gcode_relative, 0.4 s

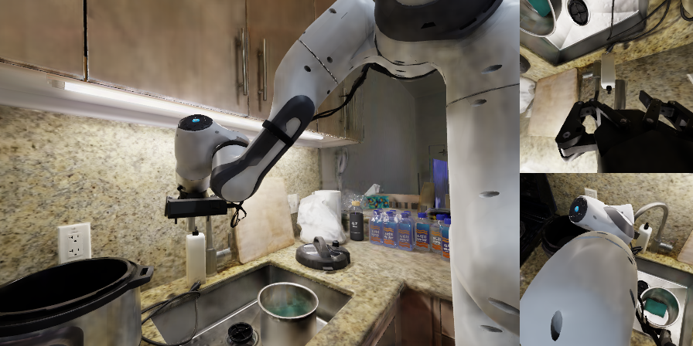R 646 88 407, 63 -30 -72, 43 90 0, 85. Camera 35 401 541, 70 -71 1, -71 -70 -3

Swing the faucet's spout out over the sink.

G91 G1 X0.3 Y0.2 Z0.3
